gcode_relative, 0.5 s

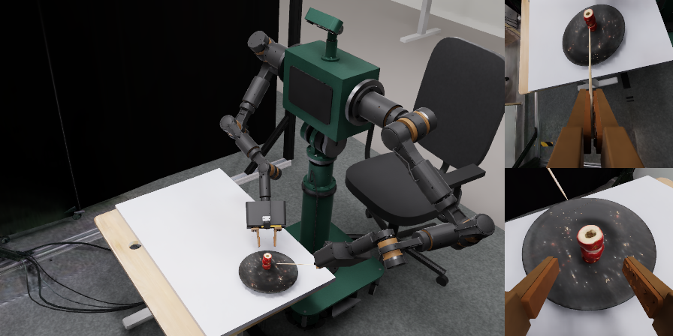R 397 188 78, 42 67 -61, 85 -53 0, 48. L 399 467 200, 22 -59 -77, -92 14 -37, 1. Camera 1208 1303 1343, -46 -68 -56, -83 56 0

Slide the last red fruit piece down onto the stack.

T1 G91 G1 X0.0 Y0.0 Z0.0 A0.0 B0.0 C0.0 S48.0
T2 G91 G1 X49.2 Y-44.8 Z24.2 A9.9 B-10.6 C-29.4 S0.0
